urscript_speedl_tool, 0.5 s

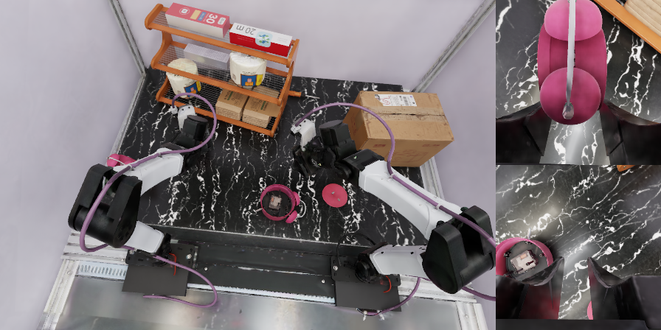R 166 751 391, -53 70 48, 69 3 72, 28. L -159 802 491, -10 65 76, 96 -13 24, 57. Camera 882, 1 89 45, 100 -1 0

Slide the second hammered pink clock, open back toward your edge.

speedl(in_tool([-0.091, 0.050, -0.006, -0.06, -0.67, 0.11]), a=5) # right
rq_move(176) # right
speedl(in_tool([0.077, -0.089, 0.082, 0.54, 0.12, -0.39]), a=5) # left
rq_move(208) # left
